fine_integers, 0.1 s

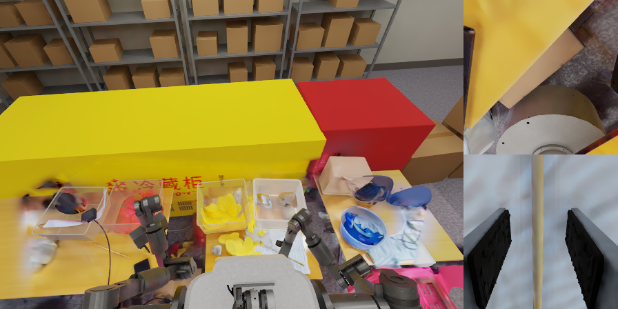R 355 -231 17, 0 1 -100, 86 -51 -1, 34. L 400 425 132, -6 0 -100, 68 -74 -4, 94. Camera -106 33 1266, 70 -1 -71, -4 -100 -3
35471,-23143,1694,-27274,-15436,-16,3390,40014,42528,13232,-29036,-11310,789,9377

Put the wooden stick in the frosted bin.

35459,-23199,1071,-27327,-15450,20,2904,40011,42544,13227,-29046,-11314,775,9377
